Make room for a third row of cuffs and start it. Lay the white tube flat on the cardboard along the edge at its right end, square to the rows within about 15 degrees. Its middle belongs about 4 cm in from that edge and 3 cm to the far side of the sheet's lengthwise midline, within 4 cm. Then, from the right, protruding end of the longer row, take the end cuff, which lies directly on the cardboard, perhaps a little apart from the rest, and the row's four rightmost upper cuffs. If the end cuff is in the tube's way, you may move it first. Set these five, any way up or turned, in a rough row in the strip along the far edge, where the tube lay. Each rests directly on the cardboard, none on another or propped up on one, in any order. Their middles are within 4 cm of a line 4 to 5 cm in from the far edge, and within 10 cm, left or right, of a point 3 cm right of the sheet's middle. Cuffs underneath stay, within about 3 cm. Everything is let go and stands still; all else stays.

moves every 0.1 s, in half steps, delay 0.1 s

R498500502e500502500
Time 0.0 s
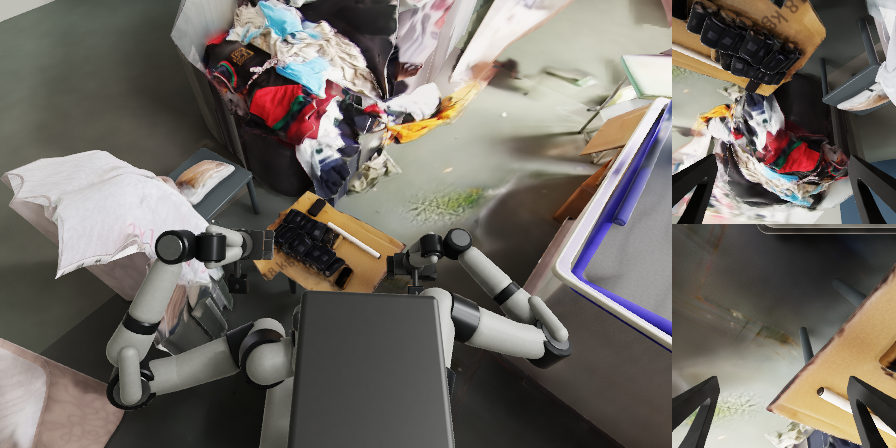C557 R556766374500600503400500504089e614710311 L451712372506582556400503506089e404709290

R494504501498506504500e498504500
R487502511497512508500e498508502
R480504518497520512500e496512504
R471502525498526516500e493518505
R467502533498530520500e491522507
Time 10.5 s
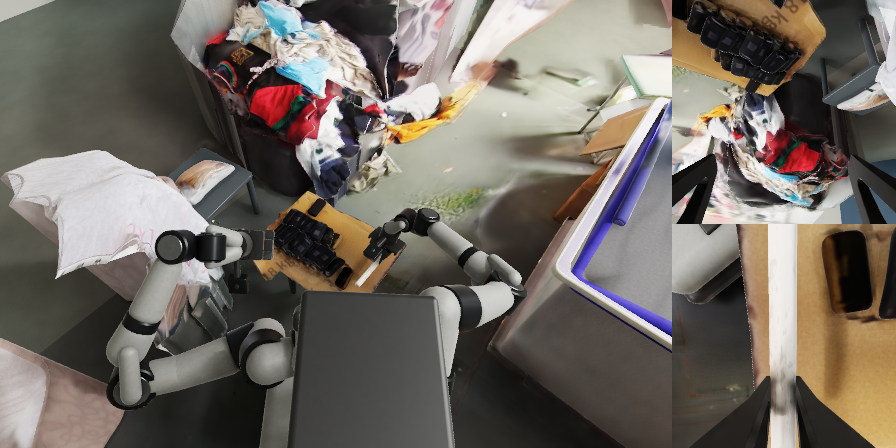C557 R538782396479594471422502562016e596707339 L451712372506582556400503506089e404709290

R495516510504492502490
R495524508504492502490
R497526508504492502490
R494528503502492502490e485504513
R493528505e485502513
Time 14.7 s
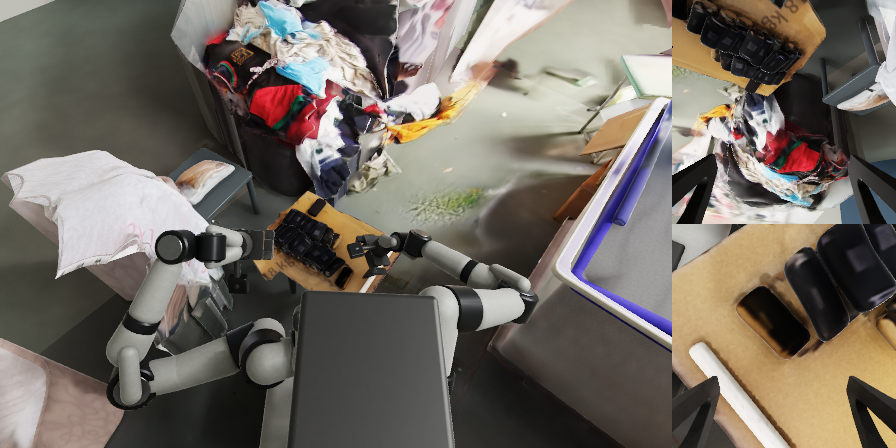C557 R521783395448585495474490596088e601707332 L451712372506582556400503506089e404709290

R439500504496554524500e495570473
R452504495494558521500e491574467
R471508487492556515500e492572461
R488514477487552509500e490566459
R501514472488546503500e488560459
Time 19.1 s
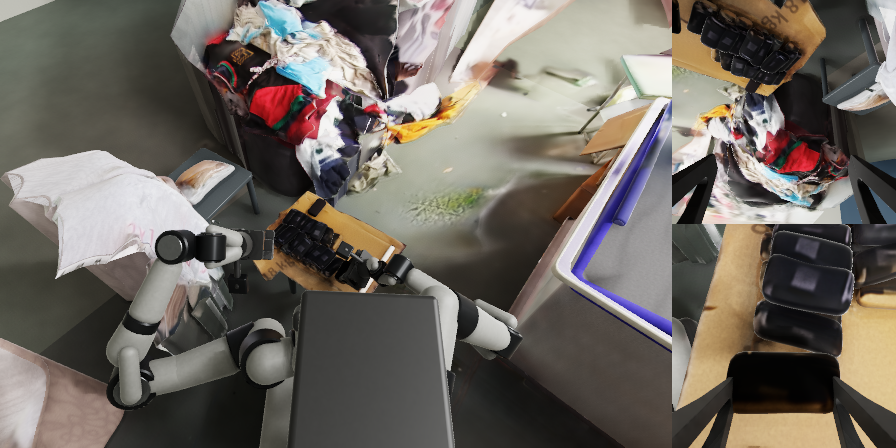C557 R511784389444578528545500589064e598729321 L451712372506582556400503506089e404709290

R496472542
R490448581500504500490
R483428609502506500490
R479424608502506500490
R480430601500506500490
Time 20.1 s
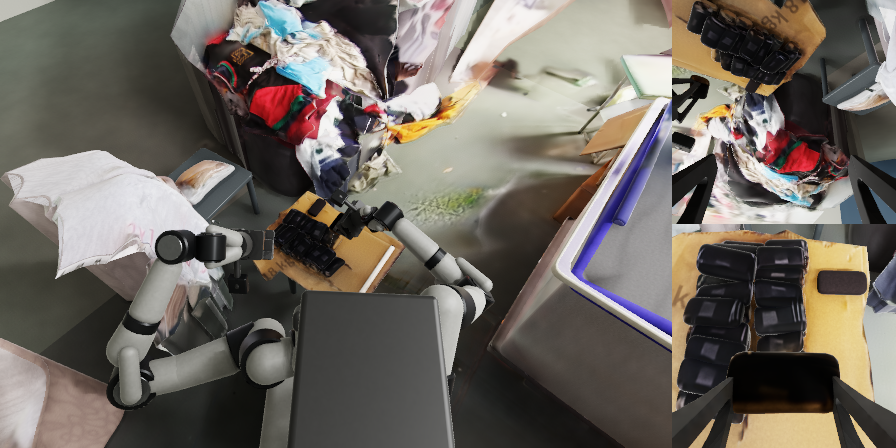C557 R507765422447579532551500586064e585723343 L451712372506582556400503506089e404709290

R493508527
R487502529
R492502523500500500490
R494508521
R492512521
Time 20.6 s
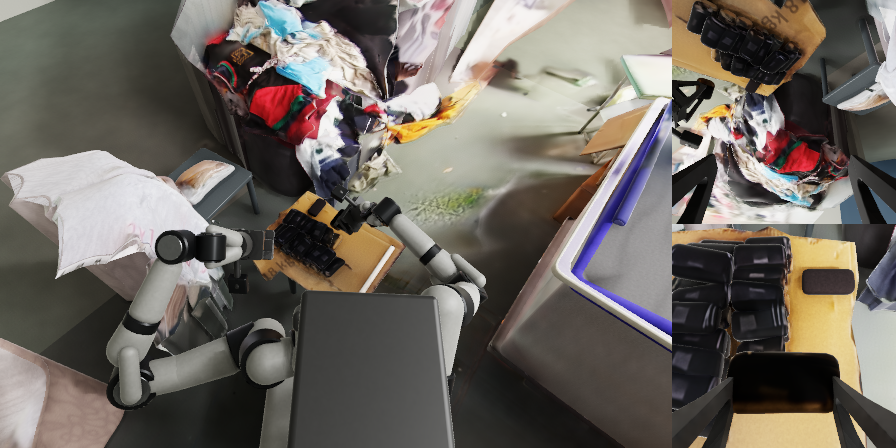C557 R507768429448579533553500585064e581722346 L451712372506582556400503506089e404709290

R491514525502500500490
R490512523
R490512523500500500490
R491512525
R492508521
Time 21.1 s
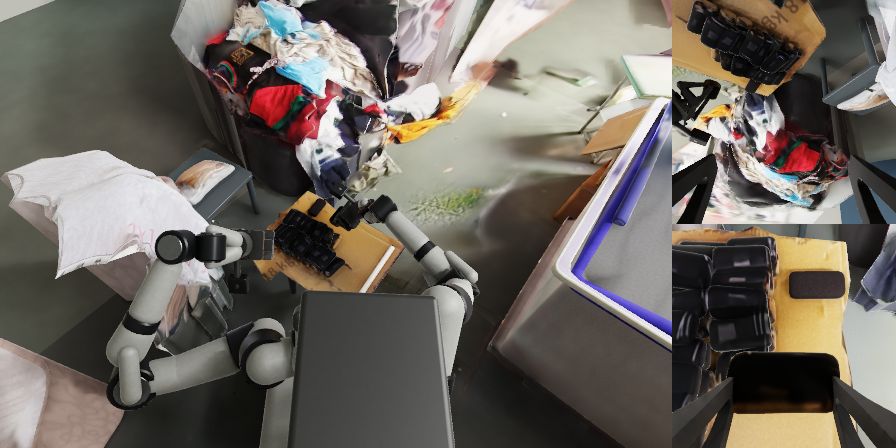C557 R507772435449579533554500584064e577722348 L451712372506582556400503506089e404709290

R492510519500500502490
R492514521
R492516523
R492514523502500500490
R491510525
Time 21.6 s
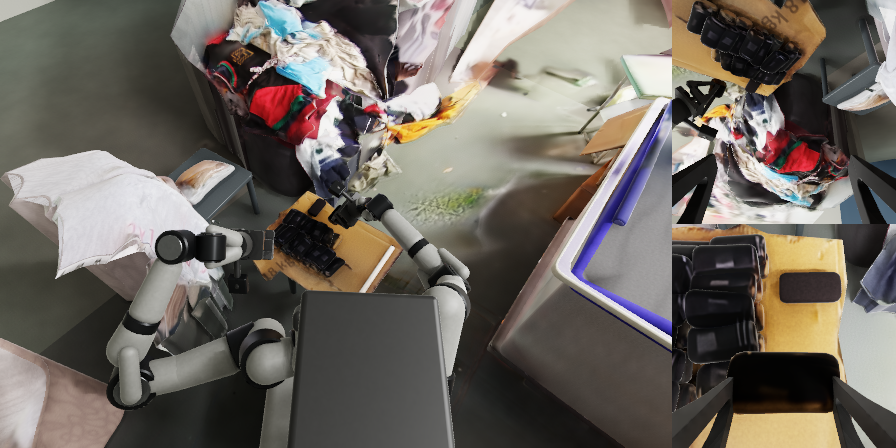C557 R506777440449579533554500584064e572722351 L451712372506582556400503506089e404709290

R493512525500502500490
R496508522
R492508521
R492512521
R494516521
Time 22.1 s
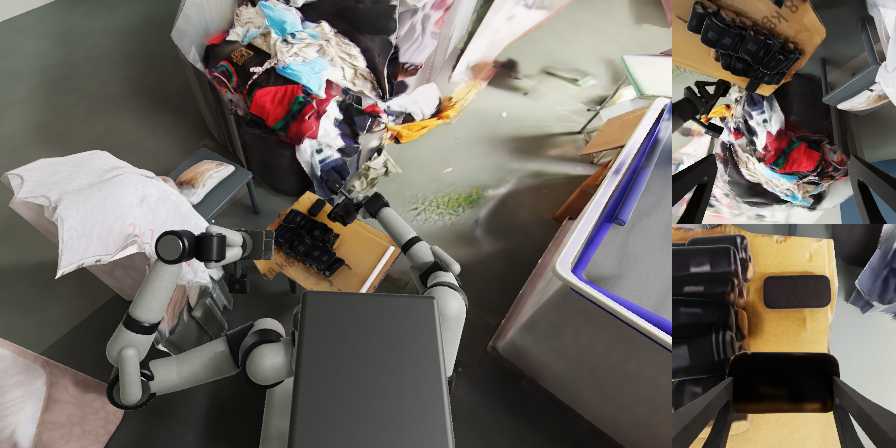C557 R505781445450579534556500583064e567722353 L451712372506582556400503506089e404709290

R494518521
R492516521502500502490
R490516521
R490514517
R493516511
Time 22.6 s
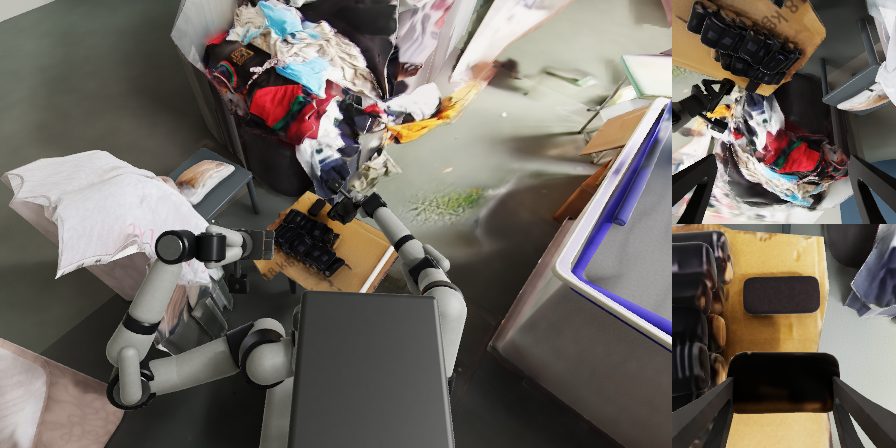C557 R505786450449579535556499583064e561721355 L451712372506582556400503506089e404709290

R493514509
R493520505
R496526502
R496528500
R494528497
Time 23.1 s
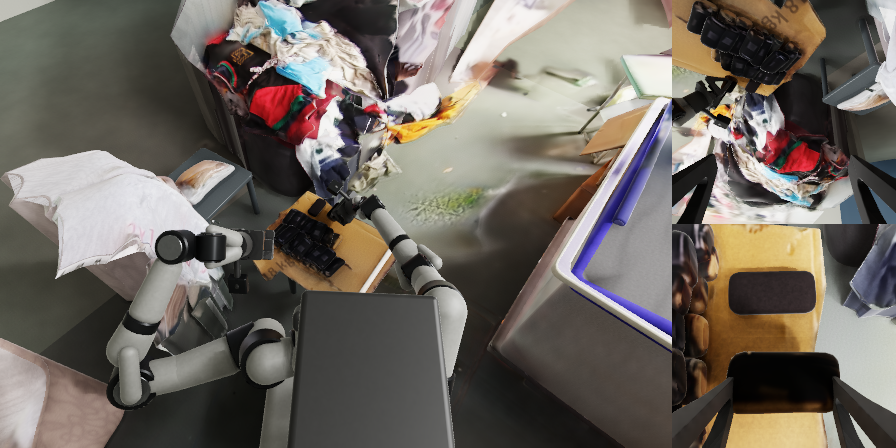C557 R505791452450579536556498583064e556721357 L451712372506582556400503506089e404709290

R492522495
R492518495
R496514498
R496510496498500502521
R496506496498500502521
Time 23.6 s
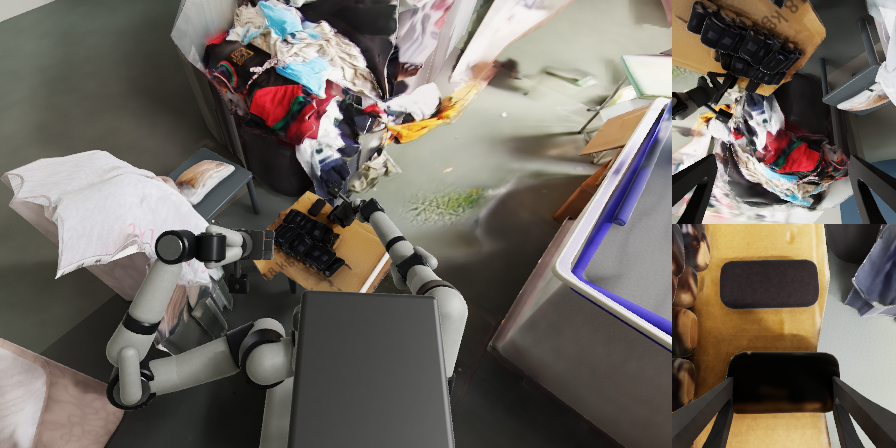C557 R504795453450579536556498583064e553721357 L451712372506582556400503506089e404709290

R496504498498500500518
R496504498
R496502498
hold
hold
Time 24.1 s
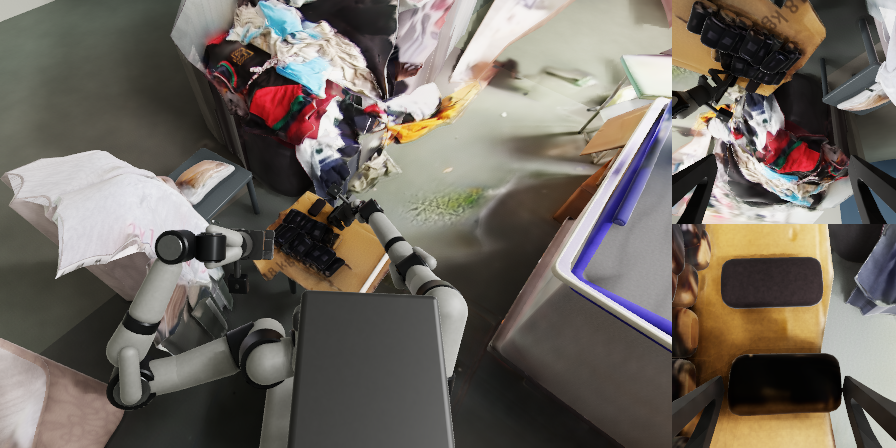C557 R504796452450579535556499583083e552721357 L451712372506582556400503506089e404709290

R500492500
R498482500
R498472498
R504474496
R508456501
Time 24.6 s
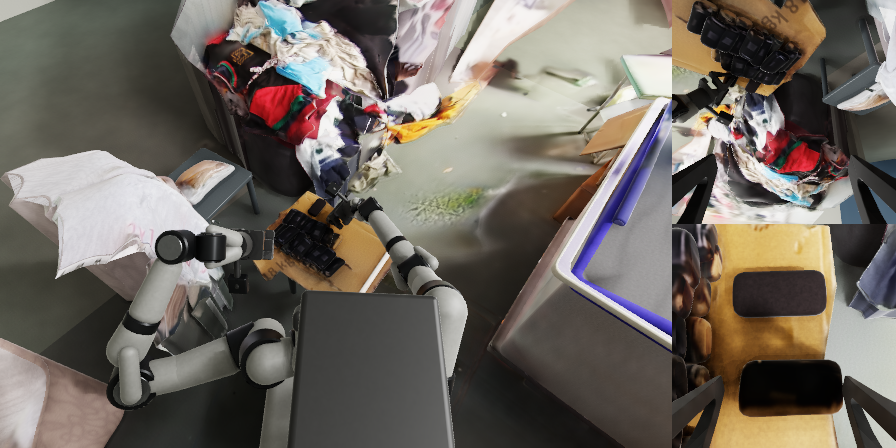C557 R503792452448578534556500583083e555721357 L451712372506582556400503506089e404709290

R506438501
R499428470500500498507
R496430435500502498507
R499442411498504496505
R504458400497504494500
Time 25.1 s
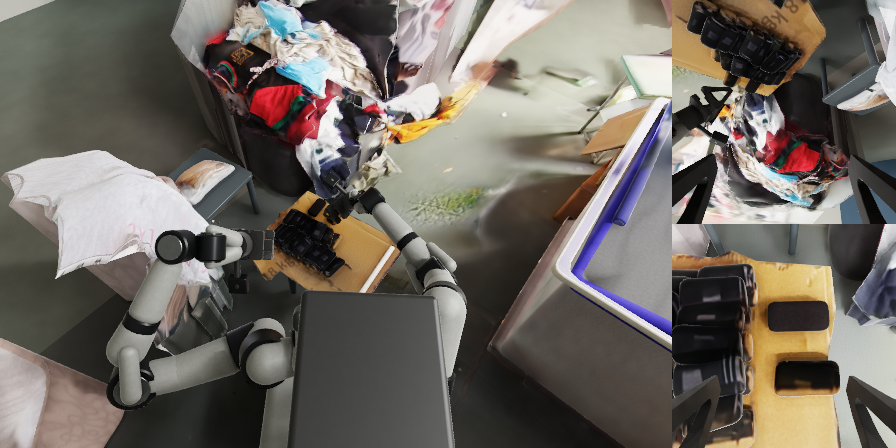C557 R500773444448578536556499583088e565721354 L451712372506582556400503506089e404709290

R505486434
R506506477
R510514497
R506510499
R504508498
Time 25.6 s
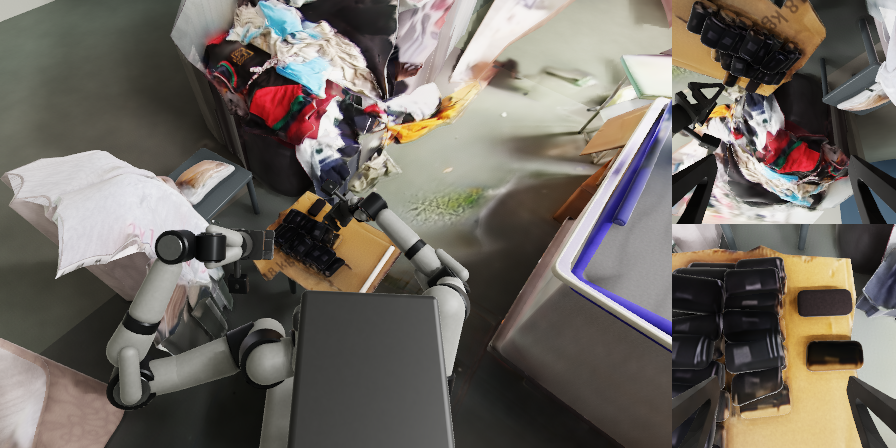C557 R500769434449579535556500583089e573724350 L451712372506582556400503506089e404709290

R504508498
R502506496
R502504496
R502504498
hold
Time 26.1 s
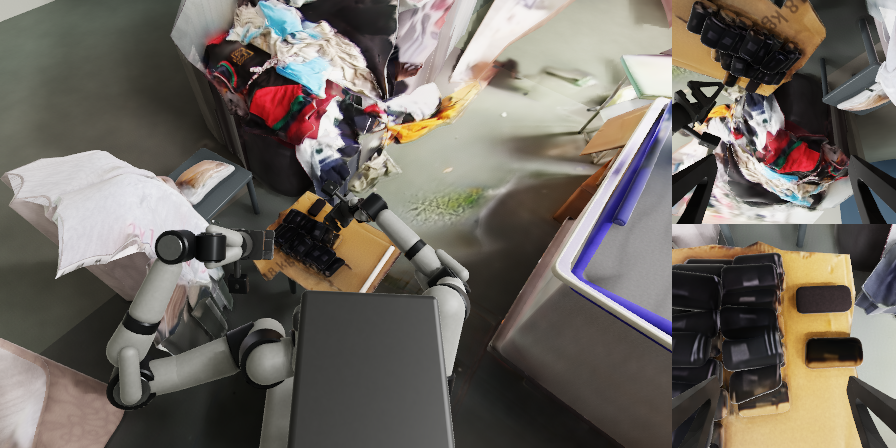C557 R501769434450579535557499582089e573724349 L451712372506582556400503506089e404709290

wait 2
R497504492e500508496
R491518467e504524482
R486532436498500498500e507546467
R485540412e507562450
R486538400496502498500e506568438
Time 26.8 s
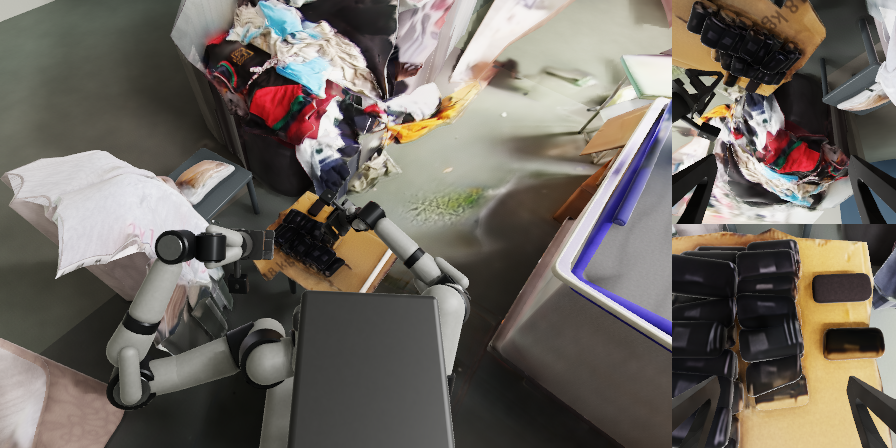C557 R499773426451580535557499582089e574730345 L451712372506582556400503506089e404709290

R488532396e505566434
R489520404498502500500e502558436
R496510423e501544446
R501506452498504500500e502526464
R502502482e499510486
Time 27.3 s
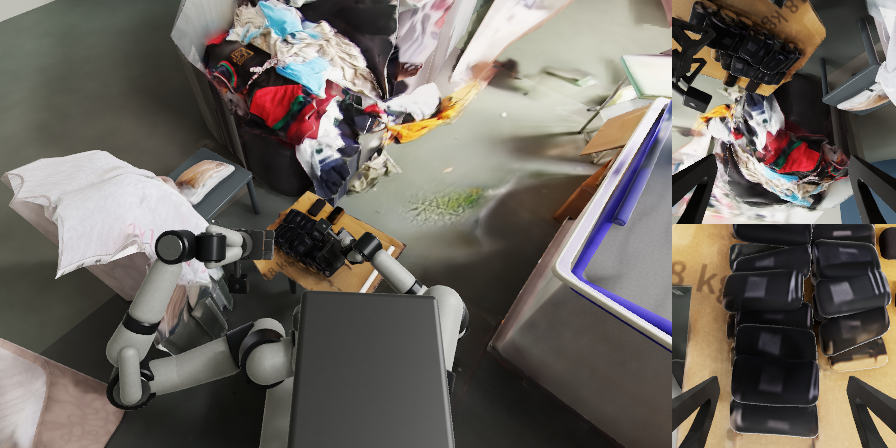C557 R496779403453581534559500581089e575743331 L451712372506582556400503506089e404709290

hold
R500496502
R500494502
R500494502
R500496500
hold
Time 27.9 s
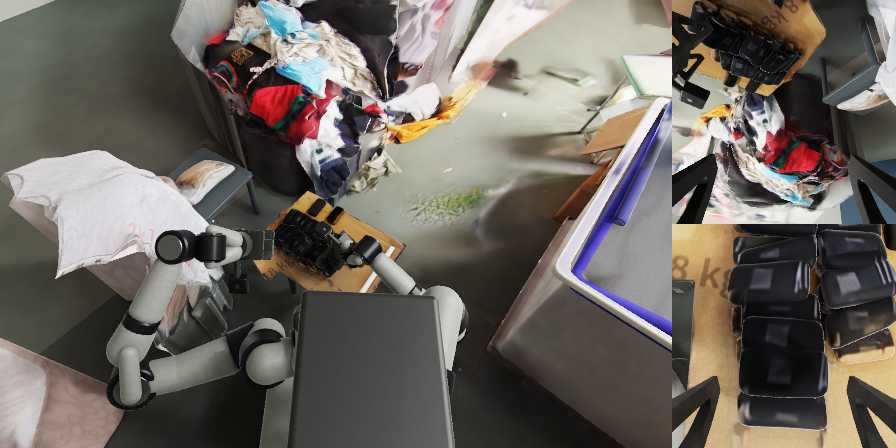C557 R496779402453582534559500580089e574745330 L451712372506582556400503506089e404709290

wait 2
R498510502502498500500
R498522504
R498530504
R500532502
R500532500
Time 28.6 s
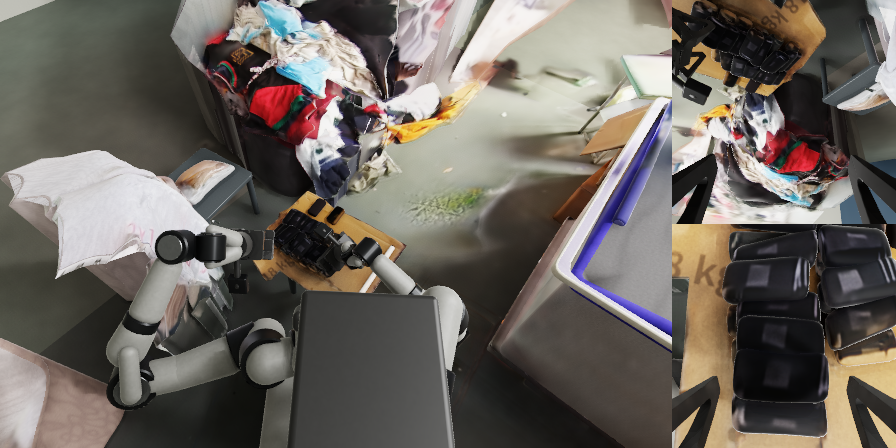C557 R496782403453581535559499581089e575745329 L451712372506582556400503506089e404709290

R498526498
R500522500
R498516500e504496502
R498512500500498500460
R500508498500498500460
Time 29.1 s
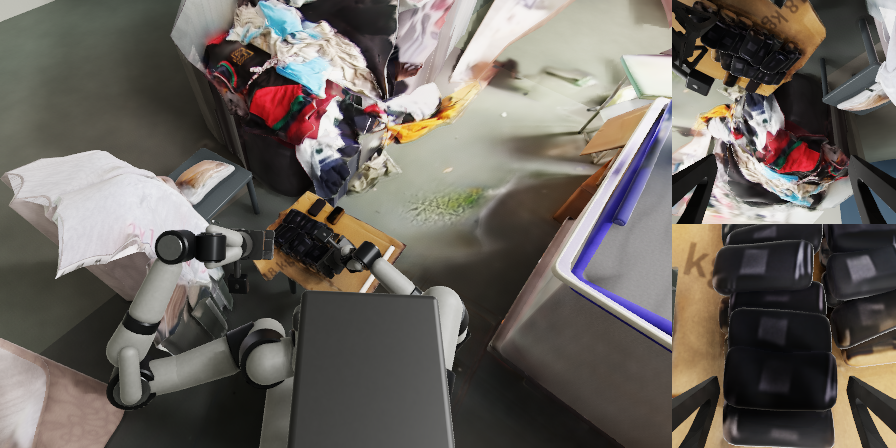C557 R496787403453581535559500581089e575745328 L451712372506582556400503506089e404709290

R499498506502500500460
R498498504502500500460
R498498504502500500460
R498500502500500500460
R498482502
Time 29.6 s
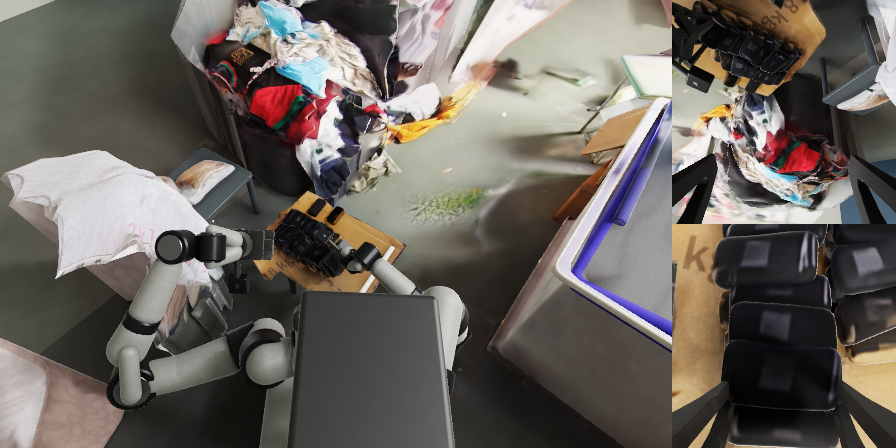C557 R497789402453582534559500581065e576744329 L451712372506582556400503506089e404709290

R500464502
R500442500
R500430502
R512428539
R523432573
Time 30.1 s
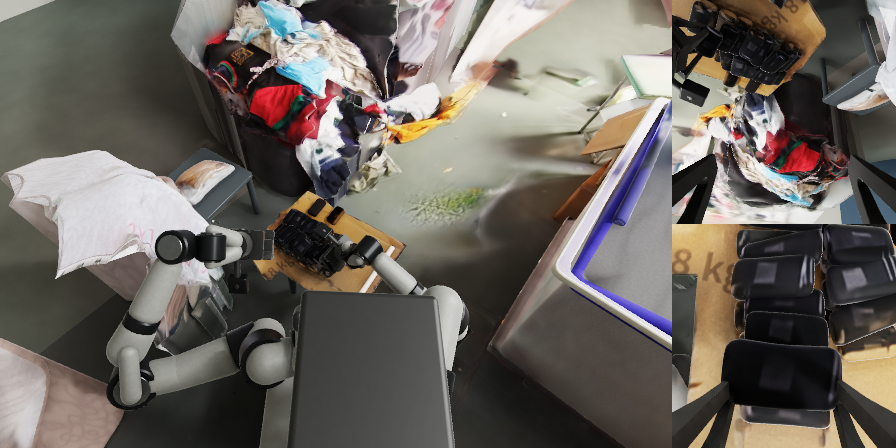C557 R497780401453582533558501581065e576743330 L451712372506582556400503506089e404709290

R520456558
R504482519
R495504491
R495506489
R497506492
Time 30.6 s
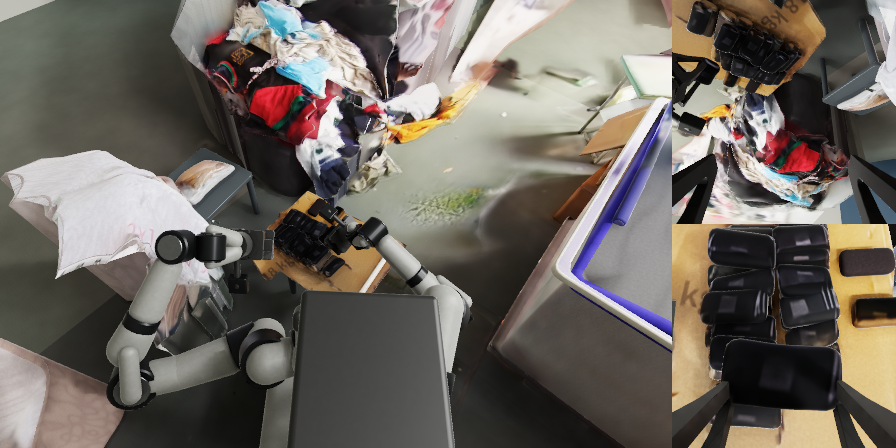C557 R500770412454581536559498581065e576737337 L451712372506582556400503506089e404709290

R497506492
R497502494
R498500496
R498500498
hold
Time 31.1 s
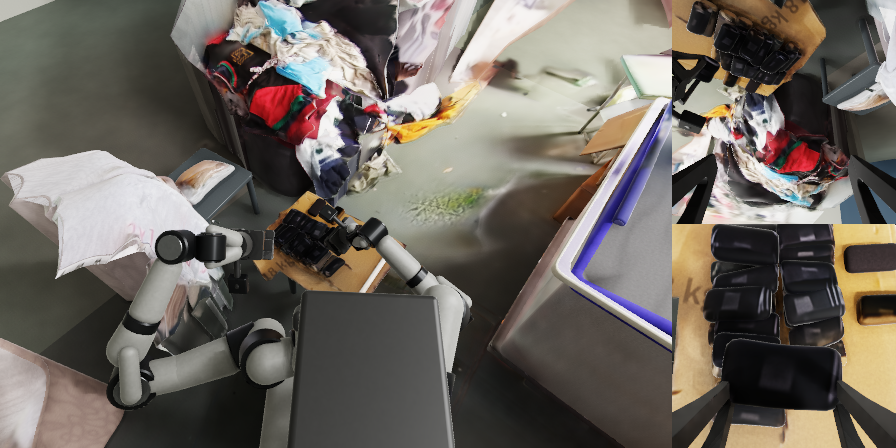C557 R500771411454582535559499581065e576737337 L451712372506582556400503506089e404709290

hold
R499502508e500498502
R503508526e497492510
R509512553502502500490e494484520
R518508582506502501490e491476529
R521504597508502501490e488468537
R532504606508502501490e486464541
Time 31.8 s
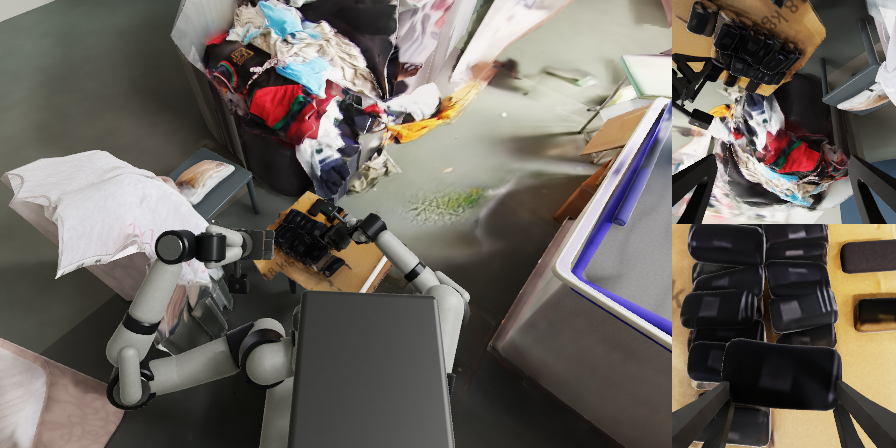C557 R500775417452582531558503581064e575736340 L451712372506582556400503506089e404709290

R536502602e484460541
R539500594504498498490e482460538
R534494582504496498490e480460536
R530490567504496498490e483464530
R525490551504496498490e488472523
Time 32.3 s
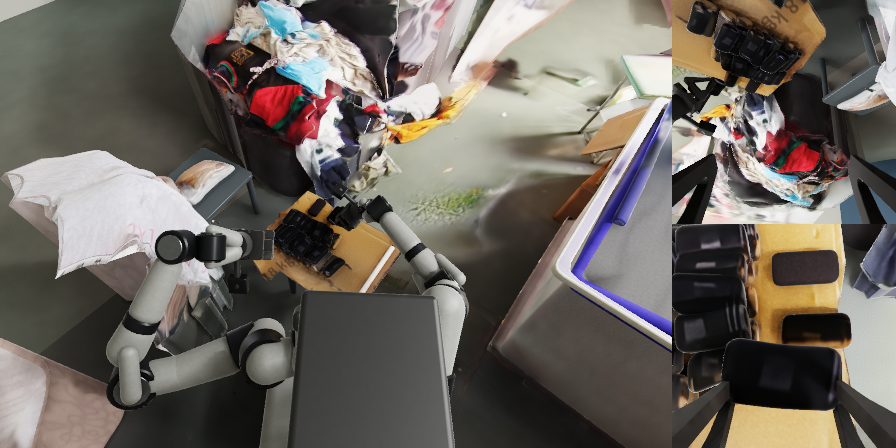C557 R509780440452582531557502582064e571726349 L451712372506582556400503506089e404709290

R517490534e493482513
R508488519e497490506
R503488512
R503490510
R503492508
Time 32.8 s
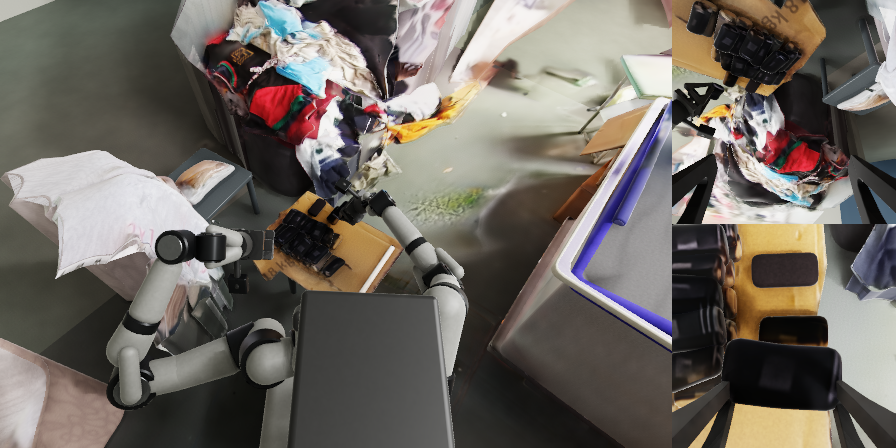C557 R512780444452582531556501583064e569723352 L451712372506582556400503506089e404709290

R503492508
R503492508
R505492509
R503494506
R504498502
hold
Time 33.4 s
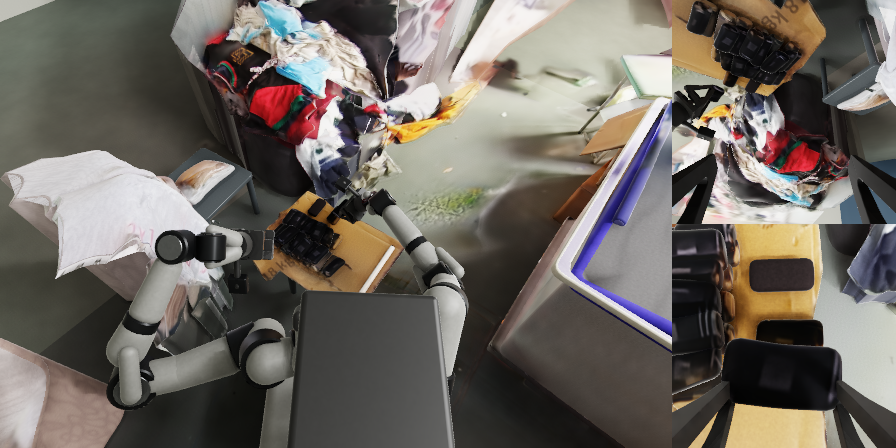C557 R512778445452582532556500583064e569723352 L451712372506582556400503506089e404709290

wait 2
R500512500
R500524500
R502532500
R496534498
R496526498
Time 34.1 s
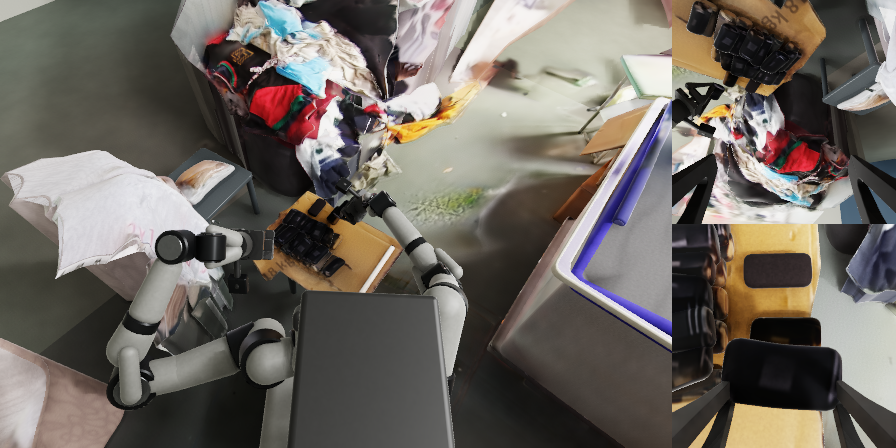C557 R512781446452582533556499583064e569723352 L451712372506582556400503506089e404709290

R498526500
R500528500
R498534498498500500490
R498534498
R498522500
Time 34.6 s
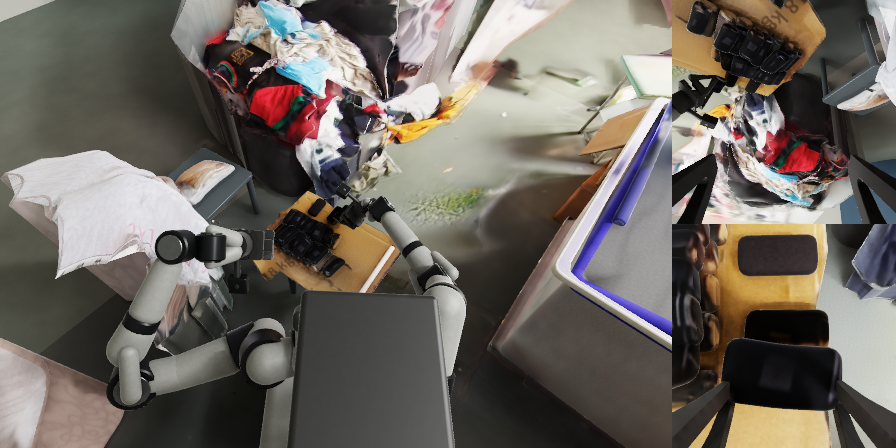C557 R512788446452582532555500583064e566725352 L451712372506582556400503506089e404709290

R496516498
R496516498
R498514498500500500521
R498508498500500500521
R498502500500500500518
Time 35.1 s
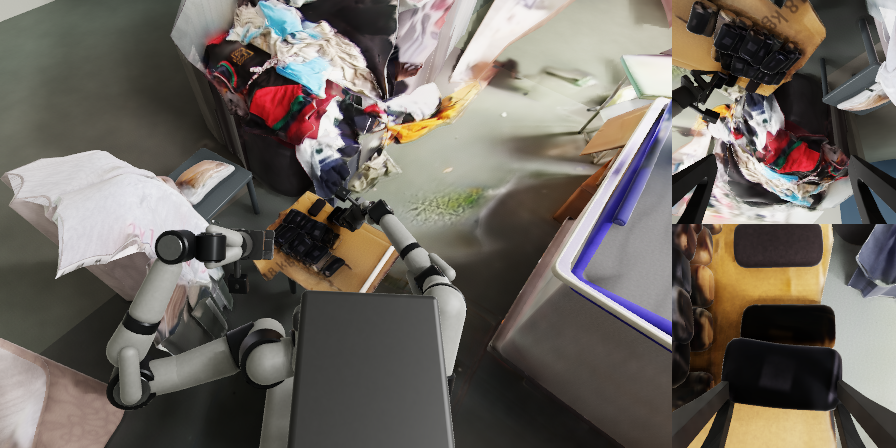C557 R512792446452582532555500583065e565726352 L451712372506582556400503506089e404709290

hold
hold
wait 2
R500476500
R502452500
R483434468500500500507
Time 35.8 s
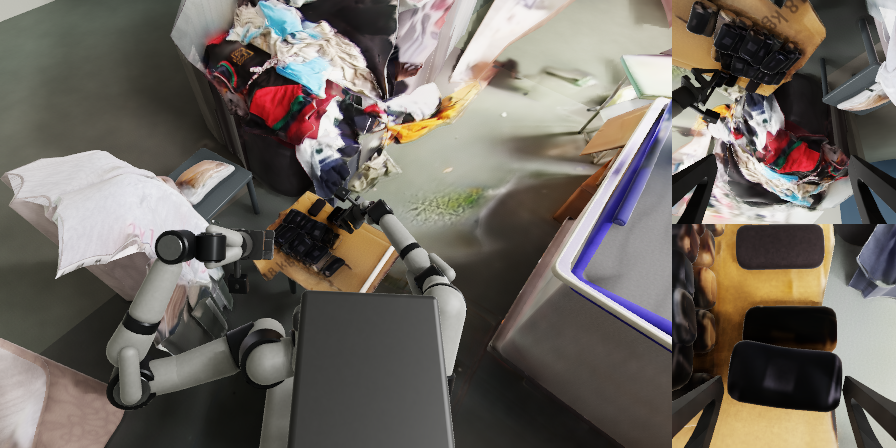C557 R512790446452582532555500583083e565726351 L451712372506582556400503506089e404709290

R472426441500502498507
R460438416498500500505
R459452406
R482482438
R496502476
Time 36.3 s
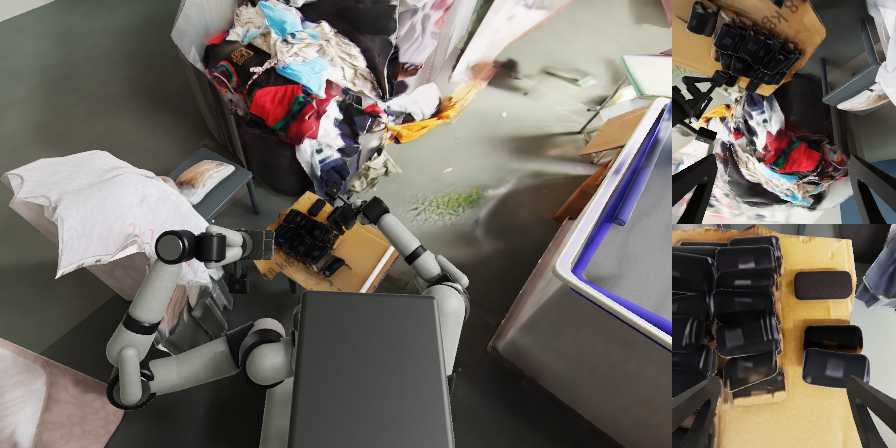C557 R504772433452581534556499583089e573728347 L451712372506582556400503506089e404709290

R507512495
R505508494
R502506496
R502506496
R502504496
R500504496
R500504496
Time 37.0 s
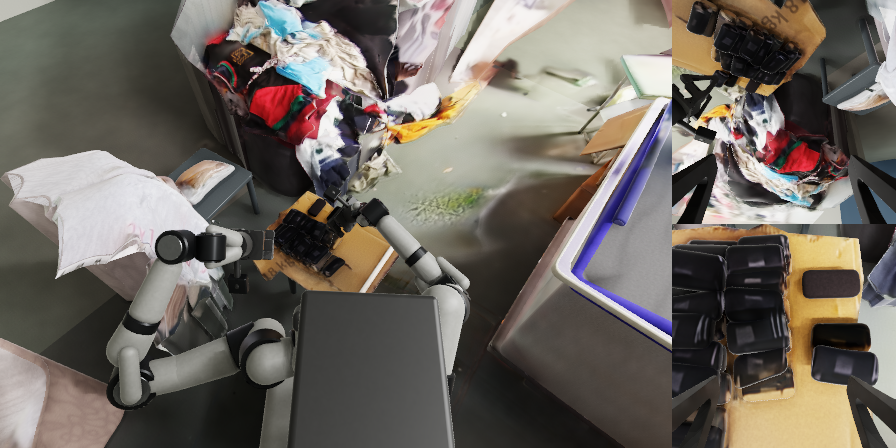C557 R503772430452581533556499583089e574728346 L451712372506582556400503506089e404709290

hold
hold
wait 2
R483516470500502498500e495522485
R445540404e486564454
R413550347498500502500e477594423
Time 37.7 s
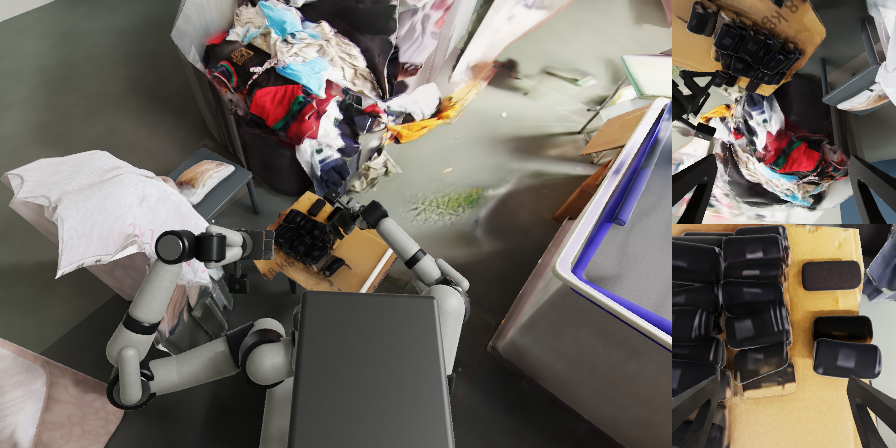C557 R504773429454582534557498582089e574729346 L451712372506582556400503506089e404709290

R427536364497502506500e477580427
R470510441e490538463
R498494498
R503490510
R503490510
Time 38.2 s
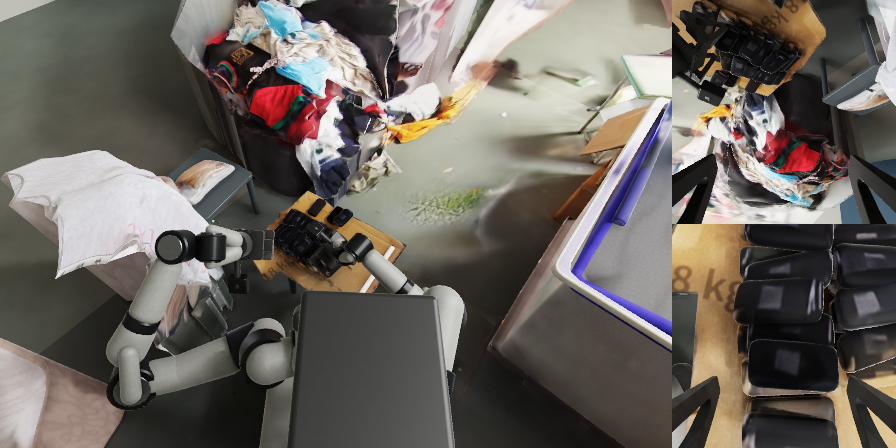C557 R491782404453582532558501582089e570744333 L451712372506582556400503506089e404709290

R503490510
R503490510
R501492508
R500494504
hold
hold
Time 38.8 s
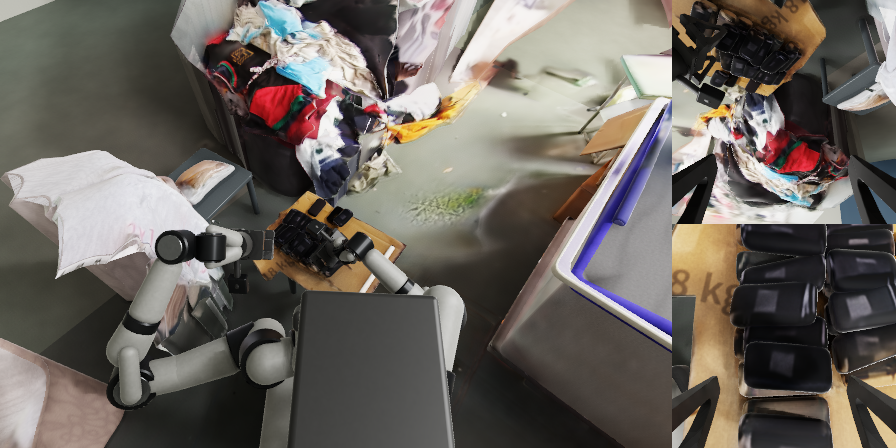C557 R491781405453582533558501581089e570744334 L451712372506582556400503506089e404709290

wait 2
R500512504500498500500
R499522508500496500500
R497530506
R498534500
R495536493
